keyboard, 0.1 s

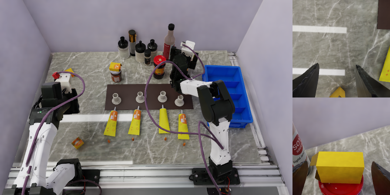R 207 788 759, 37 -1 93, 93 0 -37, 80. L -321 769 442, -3 69 73, 100 -1 5, 48. Camera 957, 0 85 53, 100 0 0

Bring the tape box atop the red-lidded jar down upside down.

R> r1 x3 L> x1
